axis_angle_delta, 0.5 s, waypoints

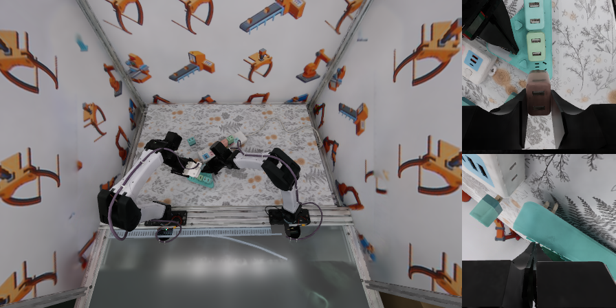R 237 129 52, 15 63 -76, -65 -52 -56, 0. L 197 196 126, -5 -47 -88, -92 37 -14, 28. Camera -160 -4 943, 48 -2 -87, -2 -100 1

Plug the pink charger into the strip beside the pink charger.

right position: -0.2 -0.7 -0.6; rotation: -0.91 0.29 -0.28 1.8
left position: 7.3 -2.7 4.5; rotation: 0.09 0.15 0.98 23.8; gripper: 0.0
